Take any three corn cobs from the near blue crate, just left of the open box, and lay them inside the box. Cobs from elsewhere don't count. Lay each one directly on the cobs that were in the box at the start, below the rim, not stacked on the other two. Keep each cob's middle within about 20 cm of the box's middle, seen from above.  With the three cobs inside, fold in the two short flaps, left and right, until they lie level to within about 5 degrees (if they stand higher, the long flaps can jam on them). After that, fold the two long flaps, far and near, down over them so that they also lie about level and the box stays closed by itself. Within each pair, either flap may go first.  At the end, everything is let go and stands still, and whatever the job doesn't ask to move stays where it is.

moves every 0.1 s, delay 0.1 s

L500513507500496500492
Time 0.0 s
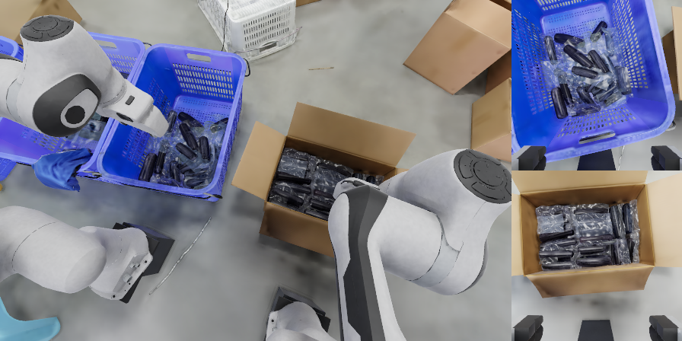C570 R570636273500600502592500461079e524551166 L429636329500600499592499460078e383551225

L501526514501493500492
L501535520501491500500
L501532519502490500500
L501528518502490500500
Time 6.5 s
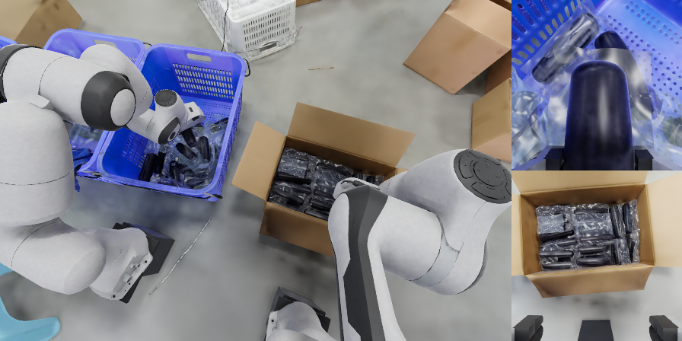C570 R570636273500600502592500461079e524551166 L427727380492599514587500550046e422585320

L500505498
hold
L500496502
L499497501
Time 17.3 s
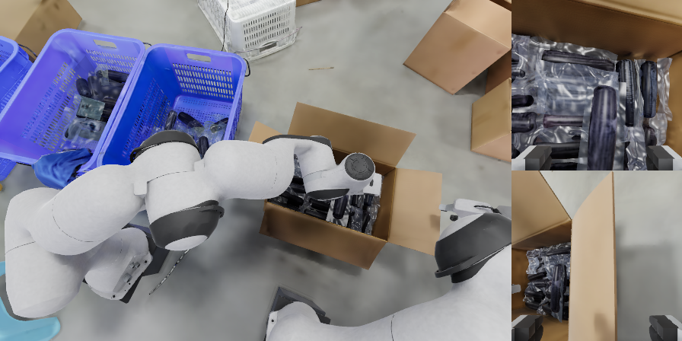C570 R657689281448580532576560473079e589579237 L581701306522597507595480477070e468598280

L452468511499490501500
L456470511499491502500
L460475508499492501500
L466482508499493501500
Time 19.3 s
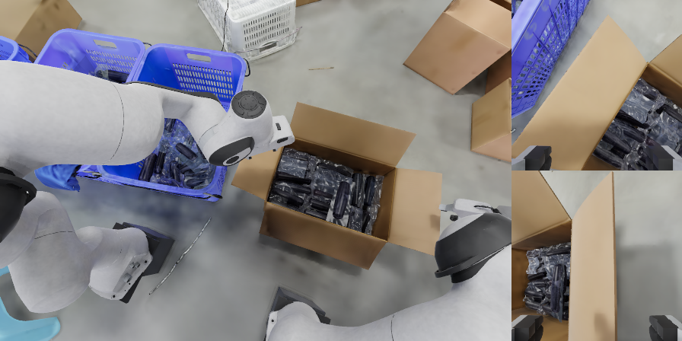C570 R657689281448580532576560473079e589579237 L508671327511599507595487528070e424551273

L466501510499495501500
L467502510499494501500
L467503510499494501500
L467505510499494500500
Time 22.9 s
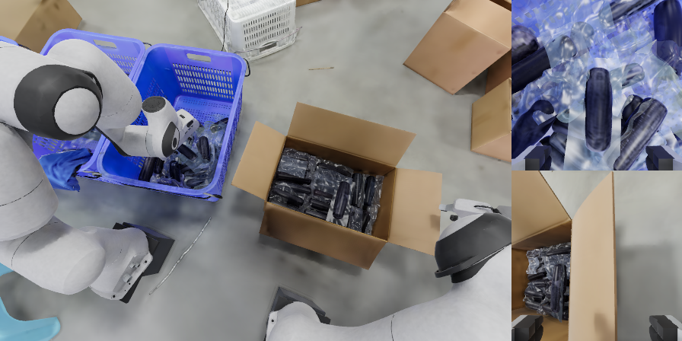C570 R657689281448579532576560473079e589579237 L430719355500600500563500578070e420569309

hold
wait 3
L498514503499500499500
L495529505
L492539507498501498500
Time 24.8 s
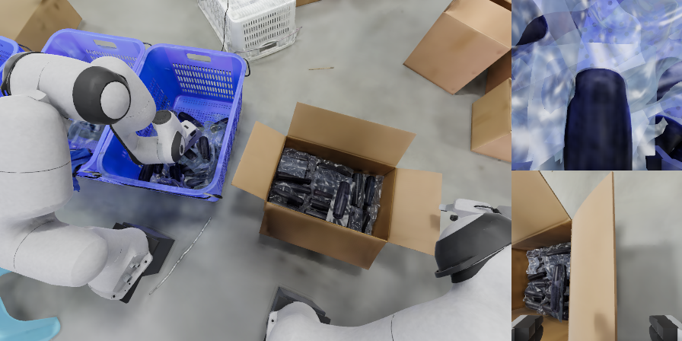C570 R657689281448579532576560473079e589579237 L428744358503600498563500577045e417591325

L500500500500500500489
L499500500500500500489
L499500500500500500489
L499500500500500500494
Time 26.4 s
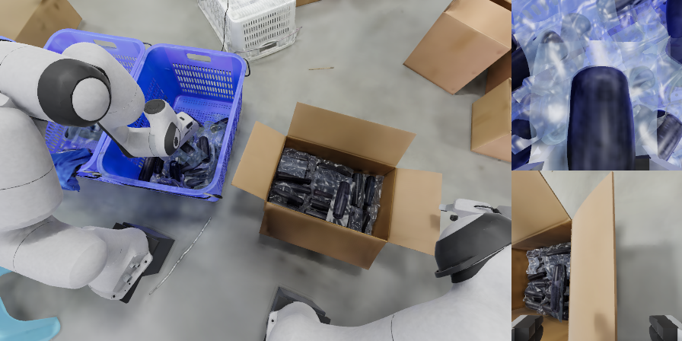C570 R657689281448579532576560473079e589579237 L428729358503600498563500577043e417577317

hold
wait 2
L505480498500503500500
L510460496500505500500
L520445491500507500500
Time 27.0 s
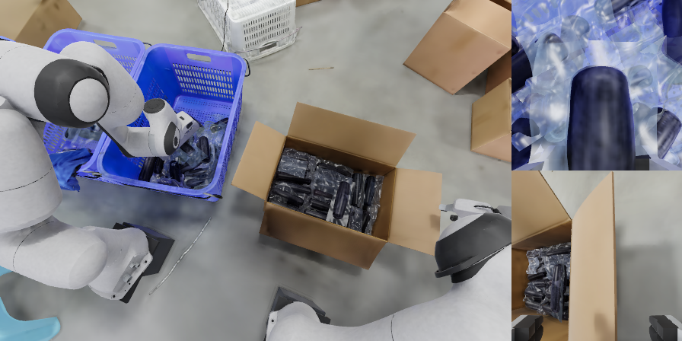C570 R657689281448579532576560473079e589579237 L429724358503600498566500575043e417574314

L524446488500509500500
L526452487500510501500
L527452488500510501500
L530453488500510501500
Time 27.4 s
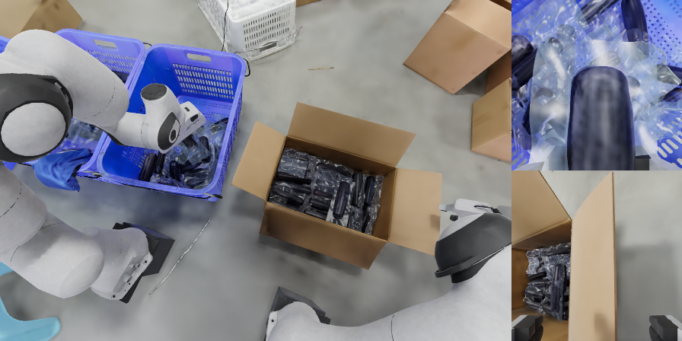C570 R657689281448579532576560473079e589579237 L440702353503600498576499565043e417558295

L532455487500510501500
L535460487500510501500
L538461487500510501500
L535471489500508501500
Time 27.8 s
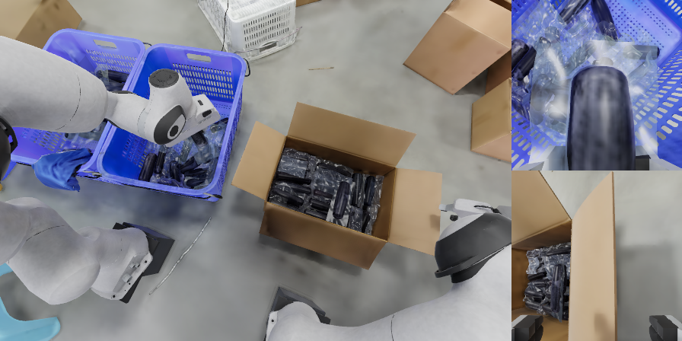C570 R657689281448579532576560473079e589579237 L455683348502600499585499552043e413550280

L529479492500506501500
L526488494500506501500
L529489493500506501500
L533491492500506501500
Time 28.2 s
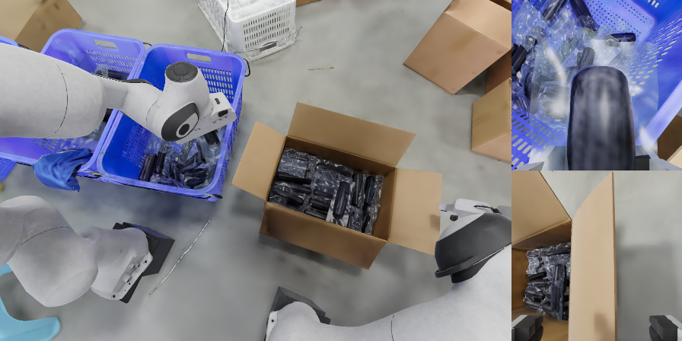C570 R657689281448580532576560473079e589579237 L468675344502600499590499543043e412548275

L533495493500505501500
L532501495500505500500
L533504495500506500500
L533507494500506501500
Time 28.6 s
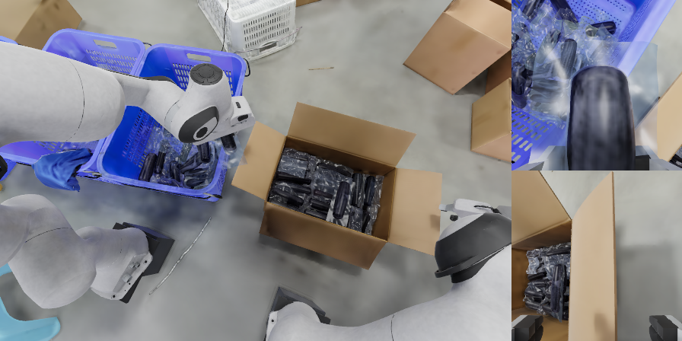C570 R657689281448580532576560473079e589579237 L482673340502600499594499535043e417549275

L533508495500506501500
L532511495500506501500
L531512495500506500500
L531514494500506500500
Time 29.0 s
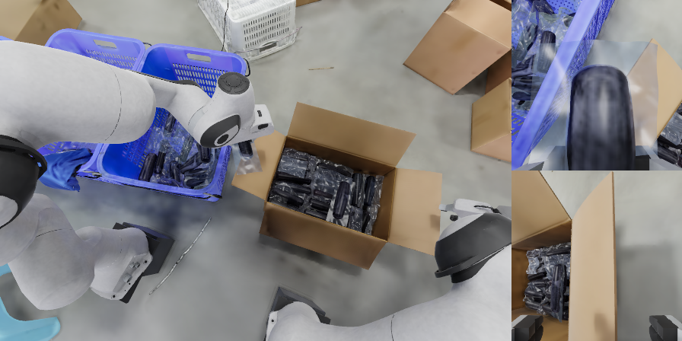C570 R657689281448580532576560473079e589579237 L496677337501600498597499526043e425553279

L531514495501506500500
L531515495501506501500
L530516494501506501500
L530517493500506501500
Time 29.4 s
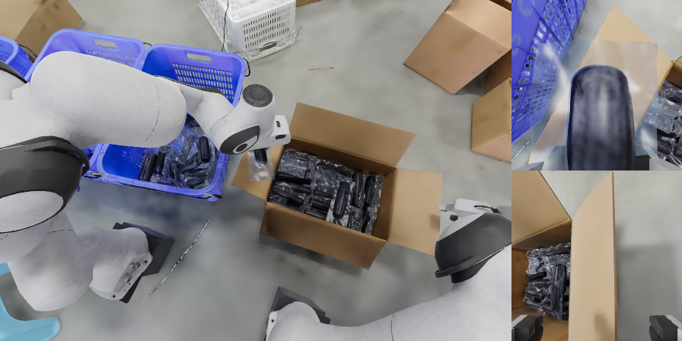C570 R657689281448580532576560473079e589579237 L511684333501600499599499515043e434559283

L529517494500505500500
L529516494500505500500
L529516493501506500500
L530516492501506500500
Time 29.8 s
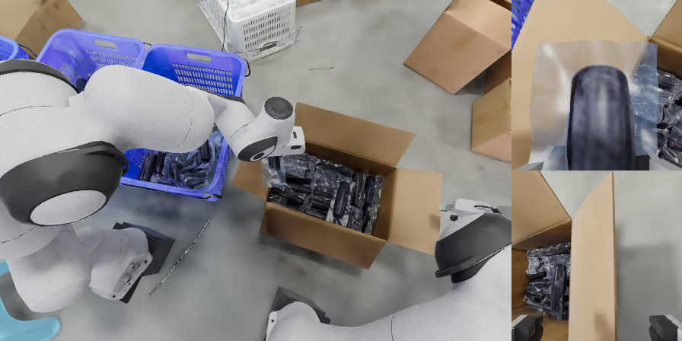C570 R657689281448580532576560473079e589579237 L521690329501600498600499508043e442565285

L530517492501506500500
L529517492500506501500
L529516491500506501500
L530515491500506501500
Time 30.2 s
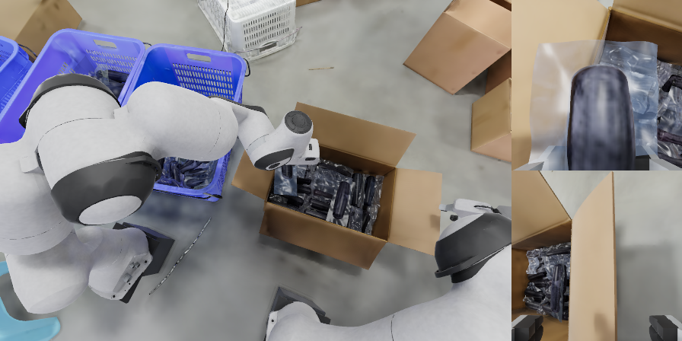C570 R657689281448580532576560473079e589579237 L533697325501600499600499498043e450573286

L529516491501506500500
L528517490500506500500
L528517490500506500500
L528517490500506501500
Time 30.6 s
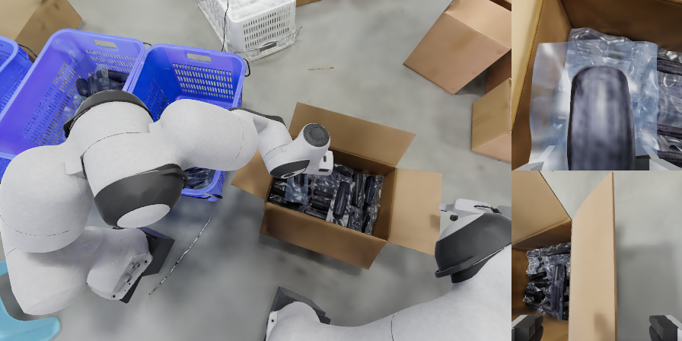C570 R657689281448580532576560473079e589579237 L545704319501600499599499488043e457582286

L528517491501506501500
L528519490501506500500
L527519490500506500500
L526521491500506501500
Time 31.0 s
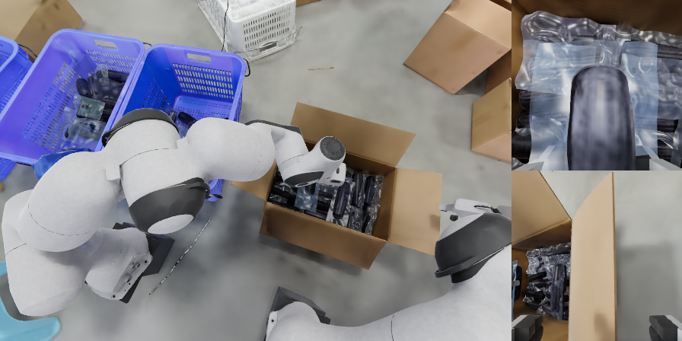C570 R657689281448580532576560473079e589579237 L557712314501600500598499479043e464593285

L526521491500506501500
L524524492501506500500
L521526492500506500500
L514522497500503500500
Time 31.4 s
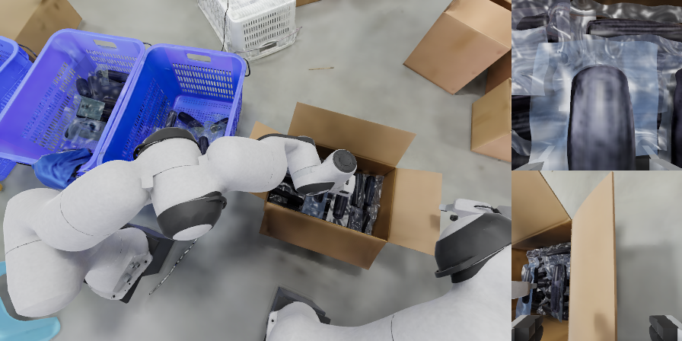C570 R657689281448580532576560473079e589579237 L567721309501600500595499470043e470606283

L509516500
L504511502
L502511501
L501508501
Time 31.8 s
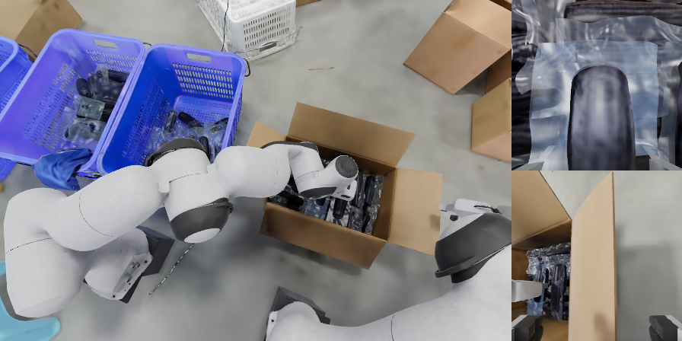C570 R657689281448580532576560473079e589579237 L570728308501600499595499468043e472615283

L500503502
L500499503501500500514
L500500502501500501513
L500501502501500501511
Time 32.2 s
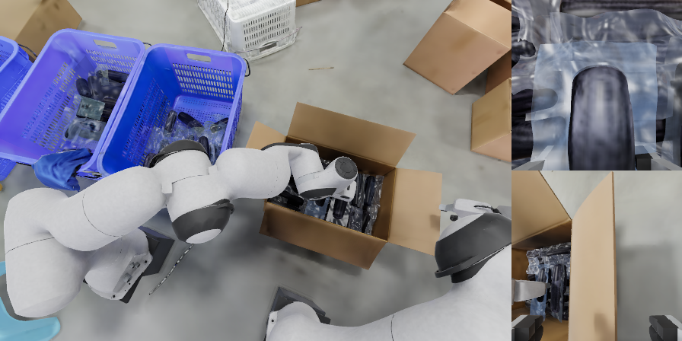C570 R657689281448580532576560473079e589579237 L570729308501600499595499468051e472616283

L499501502
L499501502
hold
L500489500
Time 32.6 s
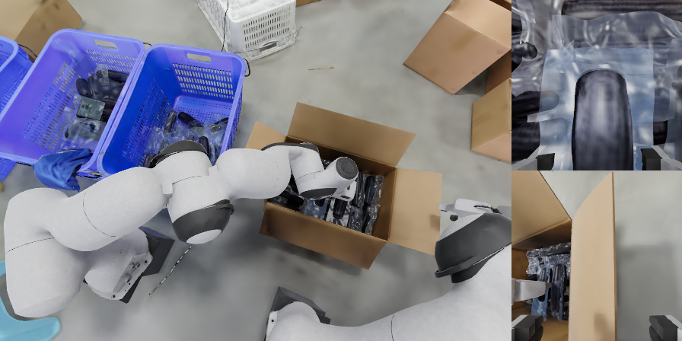C570 R657689281448580532576560473079e589579237 L570730308500600500595500468056e472616282

L500478500
L499462500
L498456499
L497474499
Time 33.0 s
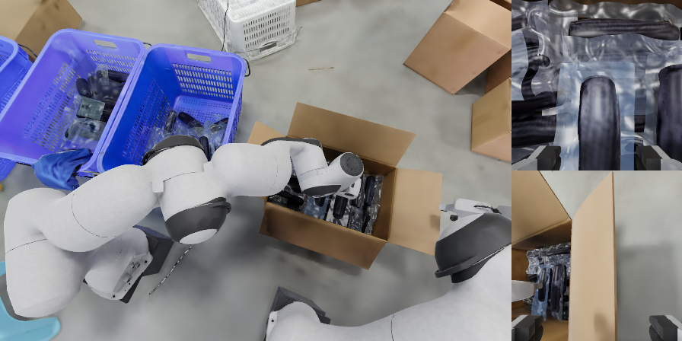C570 R657689281448580532576560473079e589579237 L571719308500600501595500468056e471610282

L497494499
L498508499
L501503500
L501497500
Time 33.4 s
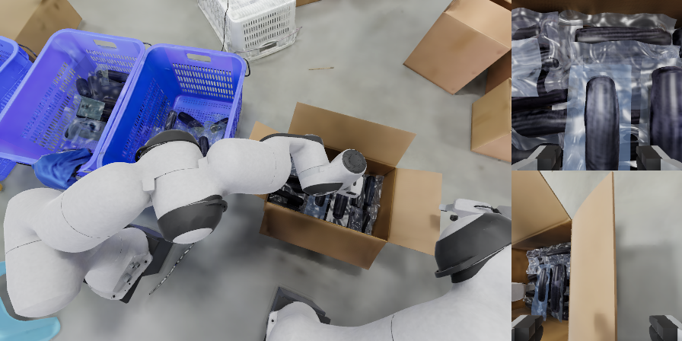C570 R657689281448580532576560473079e589579237 L570715308500600501595500468056e470605282

hold
L499502499
hold
hold
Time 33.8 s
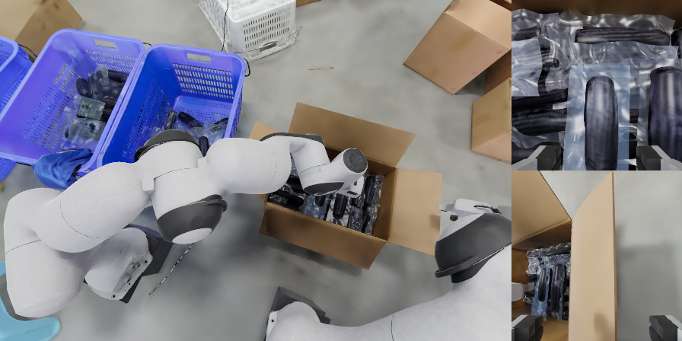C570 R657689281448580532576560473079e589579237 L570715308500600500595500468056e470605282

hold
hold
L490482505499498499514
L481465509499496498514
L466453515500495498508
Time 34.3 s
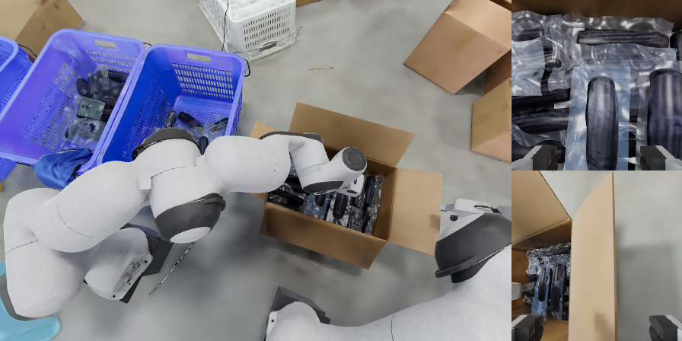C570 R657689281448580532576560473079e589579237 L568711309501600500595499470066e468601283

L460457515500495498500
L456466514500494498500
L456467516500494498500
L454467517500495498500
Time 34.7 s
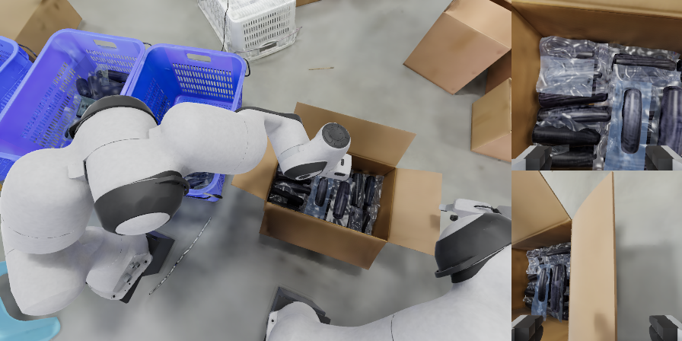C570 R657689281448580532576560473079e589579237 L552693317504600500597496478070e456579284

L453469517500495498500
L459478514500496498500
L467484511500497499500
L472488509500497499500
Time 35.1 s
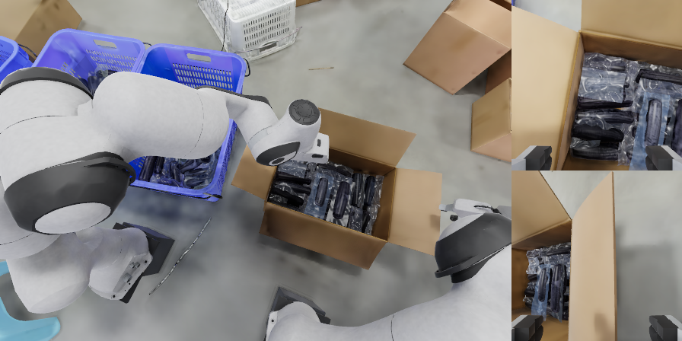C570 R657689281448580532576560473079e589579237 L535681324506600500599494485070e443565283

L470487510500497499500
L467487511500497498500
L467489511500496498500
L468492510500496499500
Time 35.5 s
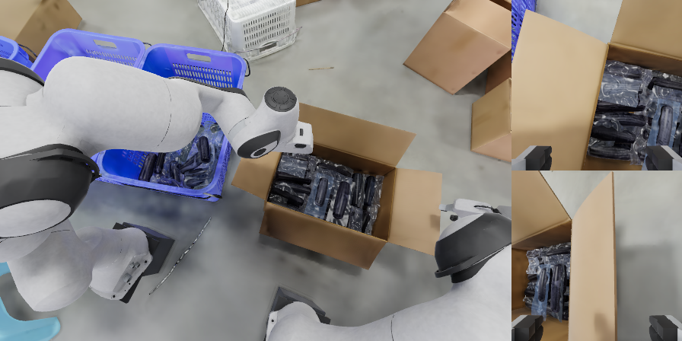C570 R657689281448580532576560473079e589579237 L522676329508600501599492490070e434559281

L468493511500497499500
L468494511500497499500
L467495511500497498500
L466498510500497499500
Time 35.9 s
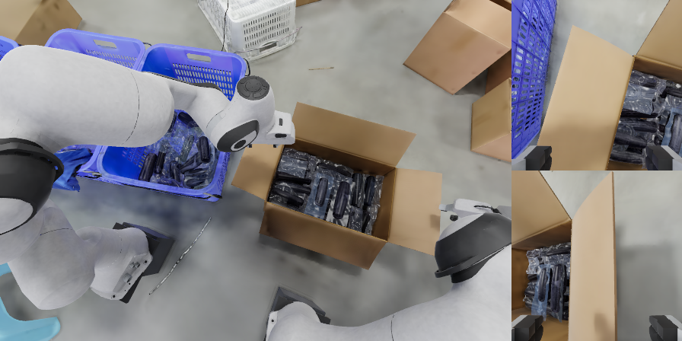C570 R657689281448580532576560473079e589579237 L509673334510600501599490495070e427554279

L467498510500497499500
L467500510500497499500
L467501510500497498500
L466503510500497498500
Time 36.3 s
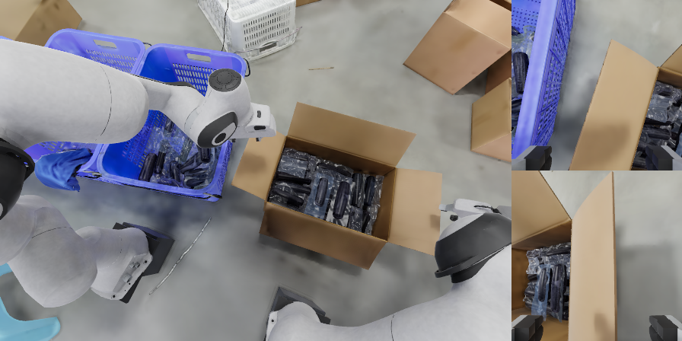C570 R657689281448580532576560473079e589579237 L495673339511599501599489499070e421551278

L467504510500497499500
L468506510500497499500
L468507509500497499500
L468509509500496498500
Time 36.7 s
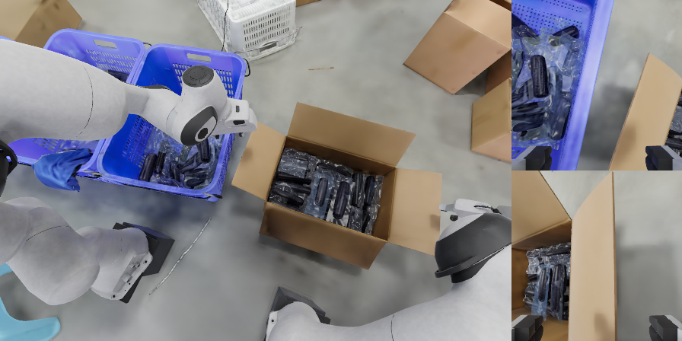C570 R657689281448580532576560473079e589579237 L481675344513599502599487504070e416550277

L469510509500496498500
L470513509500497499500
L470515509500497499500
L472517509500497499500
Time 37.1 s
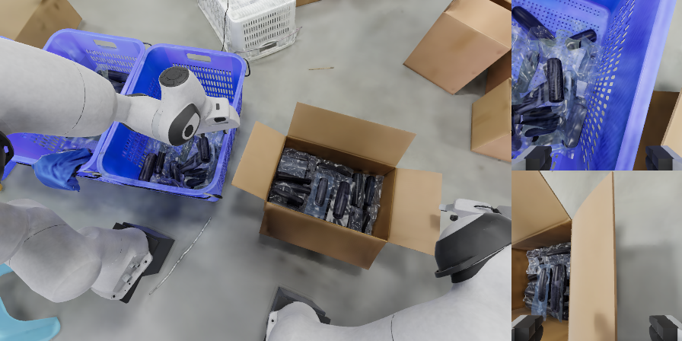C570 R657689281448580532576560473079e589579237 L468680348515599502598485510070e414550279

L472518509500497498500
L474520508500497499500
L475522508501497499500
L479525507501497499500
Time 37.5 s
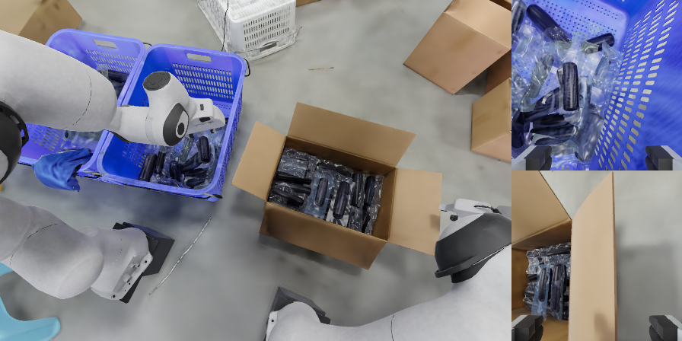C570 R657689281448580532576560473079e589579237 L456688352516599503598484514070e414552285

L479526507500497498500
L481528507500497498500
L484528508500497498500
L488531506500497499500
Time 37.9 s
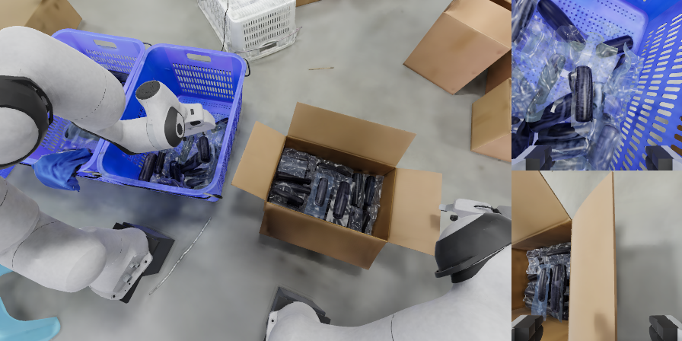C570 R657689281448580532576560473079e589579237 L447699355518598504596482519070e415557295

L491530505500497499500
L496519504
L499515503500498499500
L500514502
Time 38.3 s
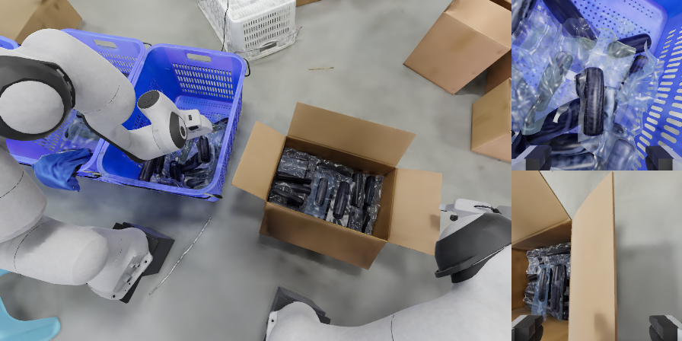C570 R657689281448580532576560473079e589579237 L444710357519598504595481523070e413566307

L499518502500498499500
L498515502
L500507502
L501506501
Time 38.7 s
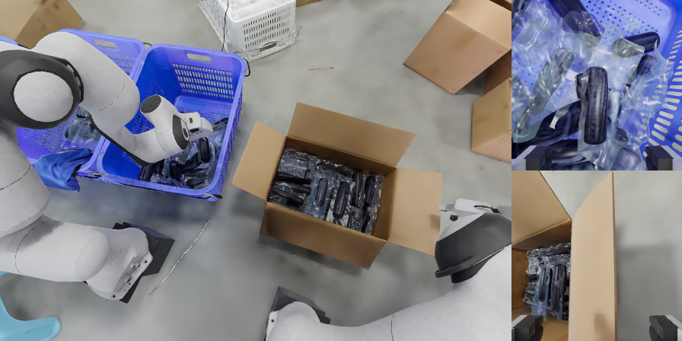C570 R657689281448580532576560473079e589579237 L443716357519598505595480525070e412570312

L502507501501499499500
L502509501
L501508501
L501507501
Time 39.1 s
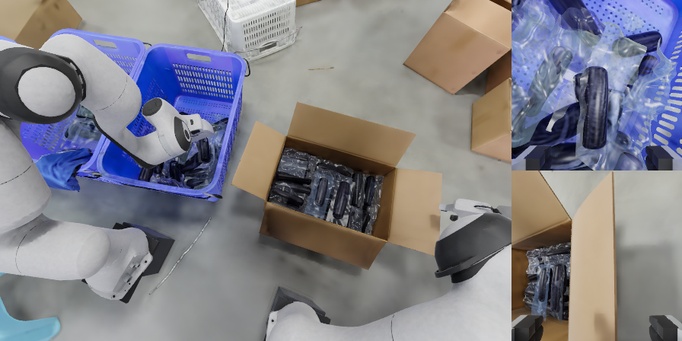C570 R657689281448580532576560473079e589579237 L443719358520598505594479525070e410572315

L502505501
L501503501
L500501501
hold
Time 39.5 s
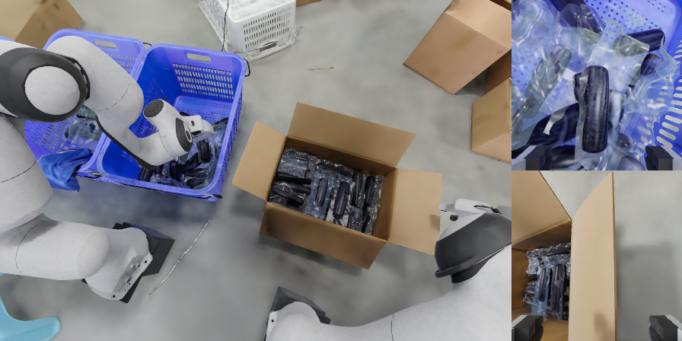C570 R657689281448580532576560473079e589579237 L444720358520598506594479525070e411575317

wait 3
L502514505497501503500
L504527510495503505500
L508536514495504507500
L507535512496504506500
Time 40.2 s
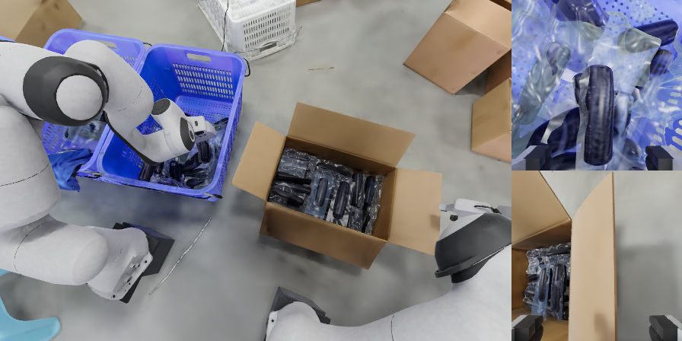C570 R657689281448580532576560473079e589579237 L445729361515599500596485523070e419580318

L502531507497502504500
L502529506
L502522503
L502517502
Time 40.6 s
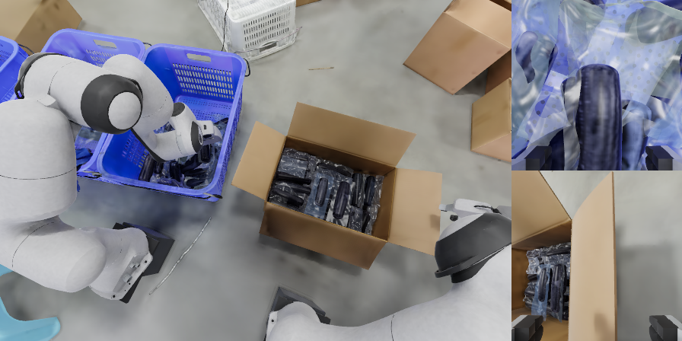C570 R657689281448580532576560473079e589579237 L446741362511599497597490521070e426590322

L502507502
L501503502
L500501501501500500494
L500500501500500500494
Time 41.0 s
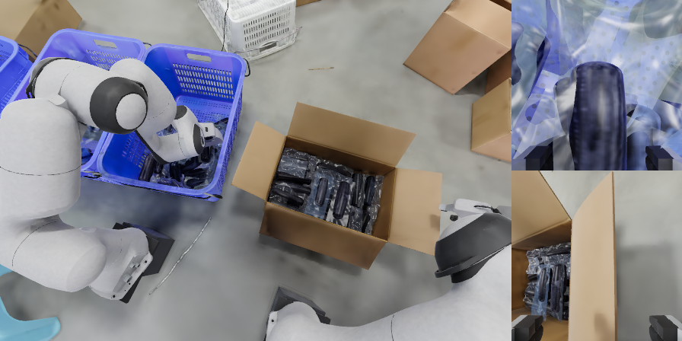C570 R657689281448580532576560473079e589579237 L447744363511599497597490521067e426594324

L500500501500500500489
L500499501500500500489
L500499501500500500489
L501500500500500500489
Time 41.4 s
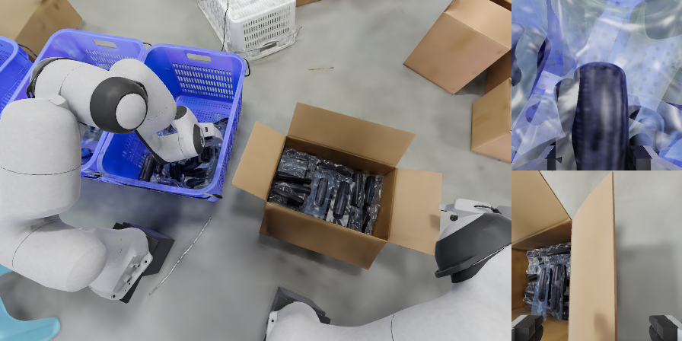C570 R657689281448580532576560473079e589579237 L446744363511599497597489521047e426594324

L501500500500500500489
L501500500500500500489
L500500500500500500494
L500500500500500500494
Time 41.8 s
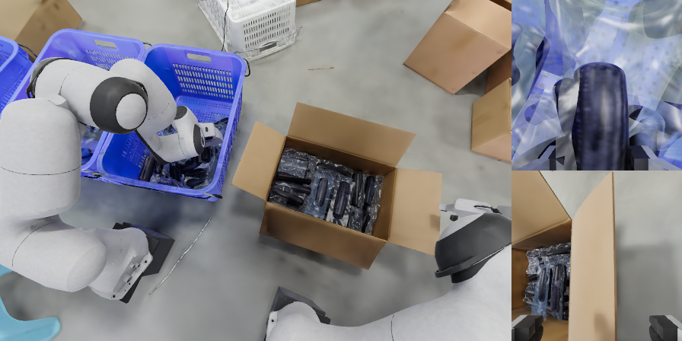C570 R657689281448580532576560473079e589579237 L447744363511599497597489521041e426593324

L499489500500500500494
L497478500500500500504
L495462499
L494455497
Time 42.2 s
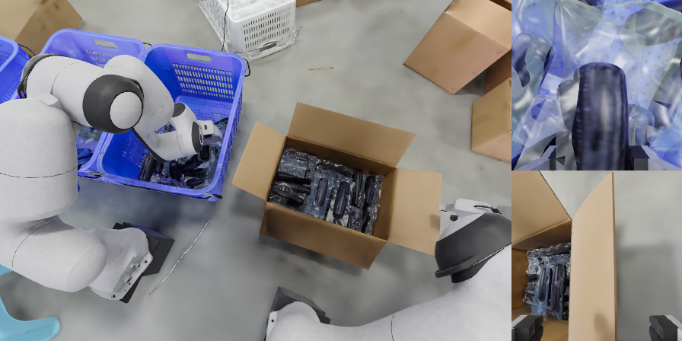C570 R657689281448580532576560473079e589579237 L446738363512599497597489521041e425589321

L497472497
L499492497
L499506499
L499503501
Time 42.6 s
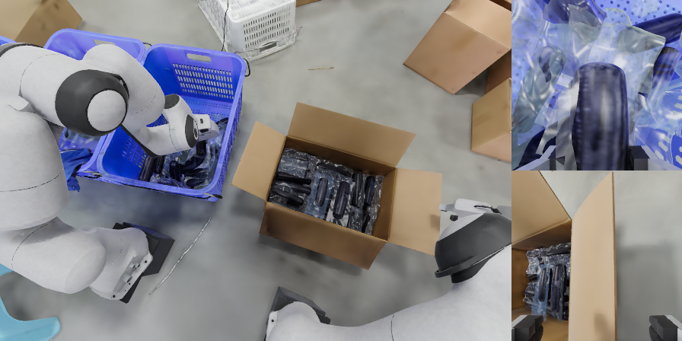C570 R657689281448580532576560473079e589579237 L445729362512599497597489521041e424580316

L500498501
hold
hold
hold
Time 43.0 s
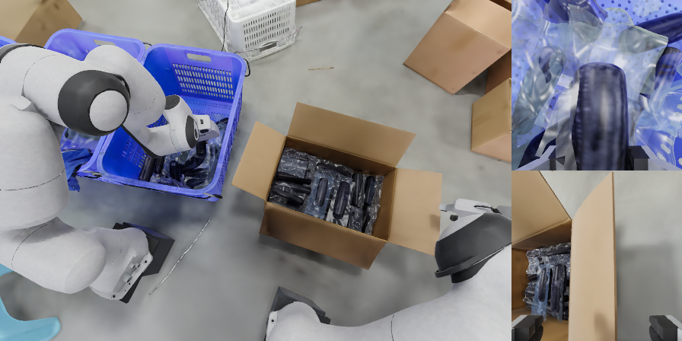C570 R657689281448580532576560473079e589579237 L445729362511599497597489521041e424580316

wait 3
L501480500
L501460499
L505442496500502500500
L506441492500505501500
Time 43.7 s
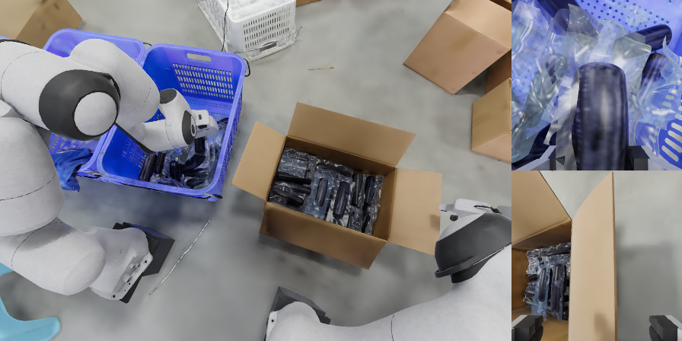C570 R657689281448580532576560473079e589579237 L446718363512599498597489520041e424572309

L510445490500506502500
L514446489500505502500
L521448487500505502500
L525451485500505502500
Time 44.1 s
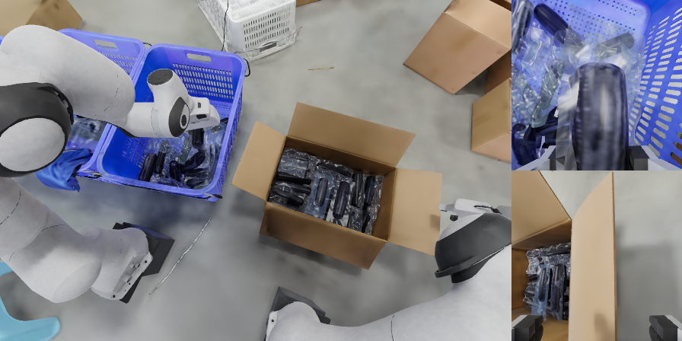C570 R657689281448580532576560473079e589579237 L451694359510599497599490512041e420557291

L534460483501505502500
L541466482501505502500
L539480483500504501500
L533488488500503501500
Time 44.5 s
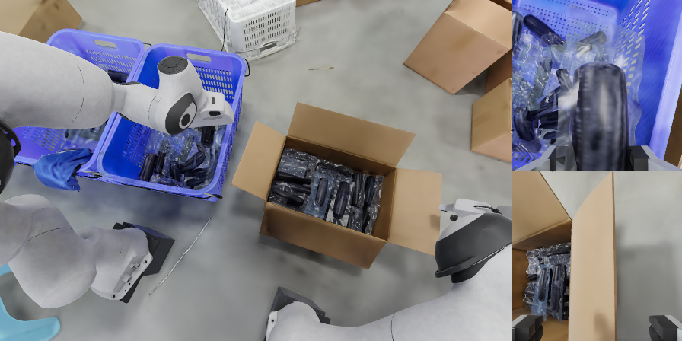C570 R657689281448580532576560473079e589579237 L466678351508600498600492504041e416550279

L529495491500503501500
L532496490500503501500
L536498488500503501500
L534501490501503501500
